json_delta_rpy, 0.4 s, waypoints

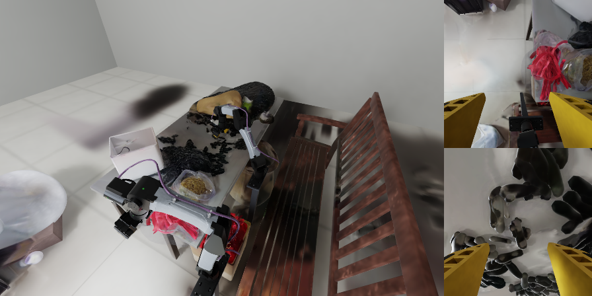R 413 -585 47, 10 -5 -99, -32 -95 2, 83. L 274 351 309, 44 -2 -90, -3 -100 1, 93. Camera -168 540 950, 35 -68 -64, -89 -45 0

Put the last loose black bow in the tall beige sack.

{"right": {"position": {"x": -3.1, "y": 3.7, "z": -31.2}, "rotation": {"roll": 0.1, "pitch": 0.3, "yaw": 0.0}, "grip": 0.90}, "left": {"position": {"x": -0.1, "y": -0.1, "z": 0.2}}}
